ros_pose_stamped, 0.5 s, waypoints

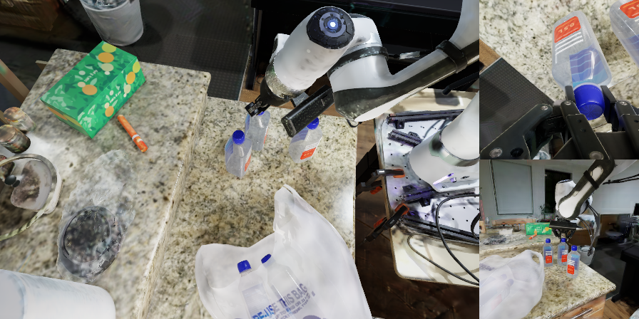R 555 -12 168, 25 -24 -94, 70 71 1, 31. Camera 582 451 808, 2 -44 -90, -100 -7 1
pose: {position: {x: 0.5549, y: -0.0120, z: 0.1685}, orientation: {x: 0.375, y: 0.910, z: -0.063, w: 0.164}}
gripper: {position: 0.0315}

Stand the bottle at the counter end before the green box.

pose: {position: {x: 0.6527, y: -0.0282, z: 0.2880}, orientation: {x: 0.314, y: 0.935, z: -0.052, w: 0.156}}
gripper: {position: 0.0002}
